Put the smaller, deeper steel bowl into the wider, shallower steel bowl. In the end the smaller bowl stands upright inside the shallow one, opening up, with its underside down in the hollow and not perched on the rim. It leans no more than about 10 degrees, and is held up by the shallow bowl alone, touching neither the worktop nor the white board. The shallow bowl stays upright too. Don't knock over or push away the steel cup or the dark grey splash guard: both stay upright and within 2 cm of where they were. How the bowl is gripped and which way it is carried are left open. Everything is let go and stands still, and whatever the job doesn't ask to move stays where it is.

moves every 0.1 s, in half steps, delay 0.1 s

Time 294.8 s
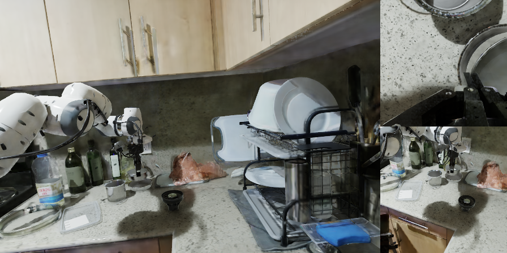C508 R426598532497600503470496595002e402507415

R517526511497506489497
R520526506497504489497
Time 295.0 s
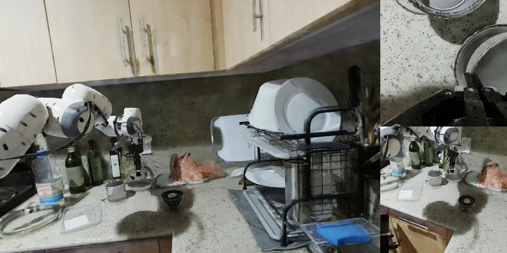C508 R426598533497600503471496596002e402508416

R521526504495504488497
R520526501495504488497
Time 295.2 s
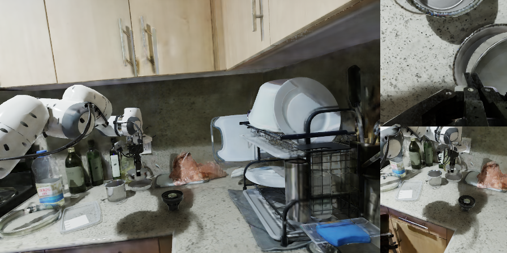C508 R426598534496600503471496596002e402509416

R520526501497504489497
R514524503497504492497
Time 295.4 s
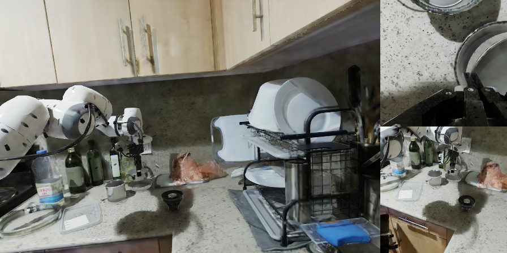C508 R427599533498600502471497596002e402509417

R507516504498504495497
R504506505
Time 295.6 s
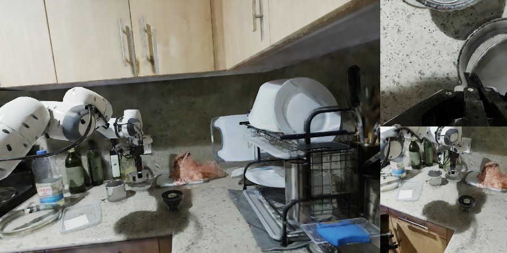C508 R428601533500600501472499596002e401511417

R503500504
R502496501
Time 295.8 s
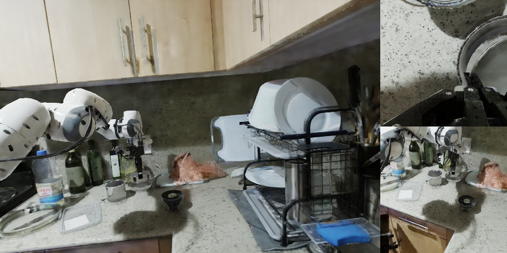C508 R428602534501600501473500596002e401511418

R501496498
hold
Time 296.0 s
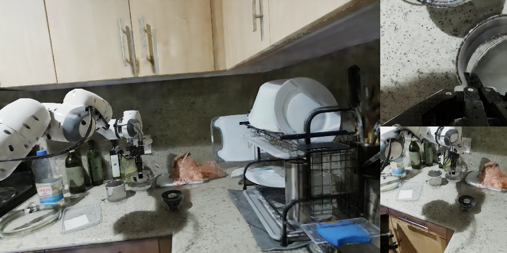C508 R428601534502600501473499596002e401512418

R499500497
R500500496
R500500496
R499500497
R497500496
R497500496
R497500496
R497500496
R497500496
R497500496
R497500496
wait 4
R499496497
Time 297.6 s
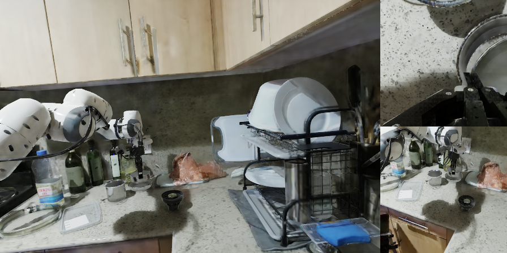C508 R428601534502600501473500596002e401512418

R495512502
R493526505
R492532507
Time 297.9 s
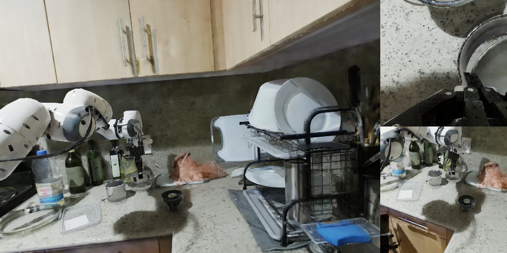C508 R428602533501600500473500596002e401511418

R493538510
R494538515
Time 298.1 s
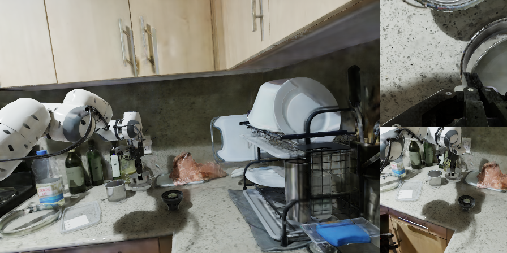C508 R428603533501600499473501596002e401512418

R498538517
R500536518
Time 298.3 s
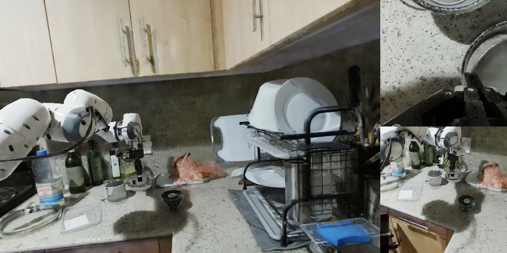C508 R427605532501600499472501596002e401512418

R500530518
R502528519
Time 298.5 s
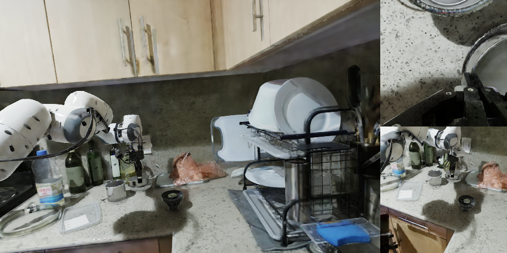C508 R427607532501600499472501596002e401513418

R502528517
R502528517
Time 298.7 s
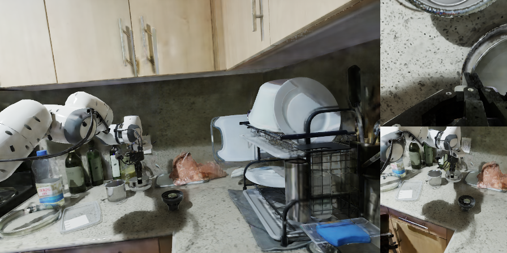C508 R427608532500600499472501596002e401513419

R502526517
R503520515
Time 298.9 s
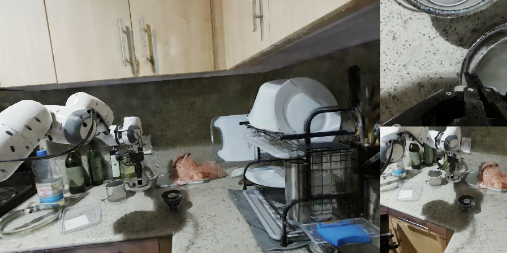C508 R427609532500600499472501596002e401513419

R505516516
R505514516
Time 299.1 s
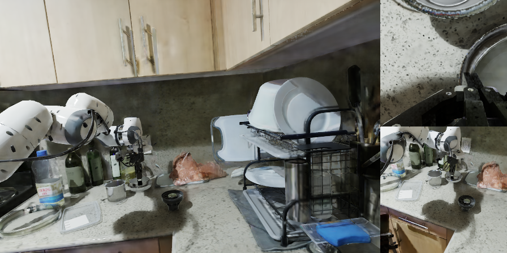C508 R427610532500600499472501596002e401514419

R505512516
R505512516
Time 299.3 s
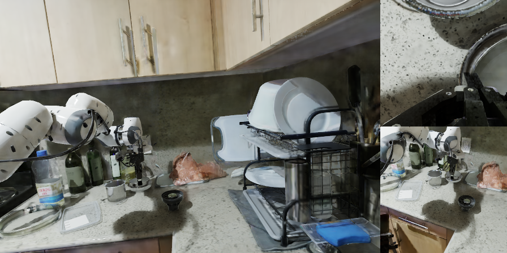C508 R427610533500600500472500596002e401514419

R504512513
R503510511
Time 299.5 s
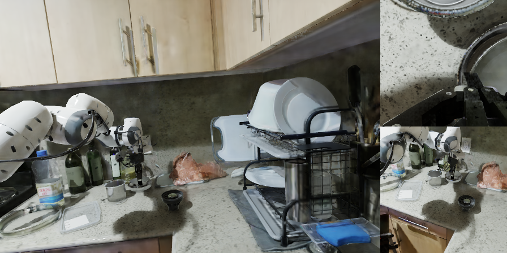C508 R427611533500600501473500596002e401514419

R503508508
R504508506
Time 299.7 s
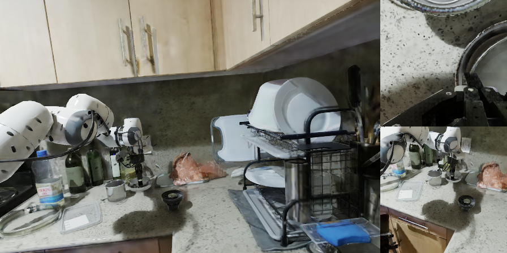C508 R427611534500600501473499596002e401514419

R503506504
R501506503
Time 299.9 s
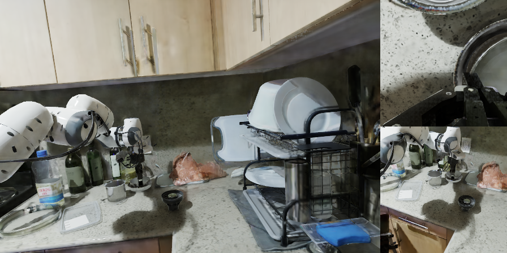C508 R427611534501600502473499596002e401515419

R500504500
R499504497
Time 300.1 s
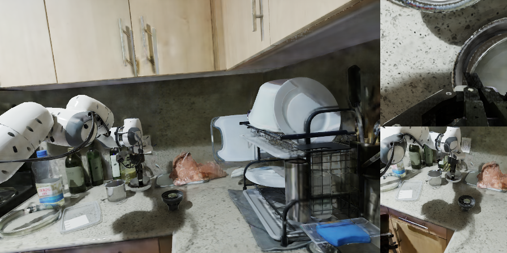C508 R427611535501600502473499596002e401515420

R500504496
R501504494
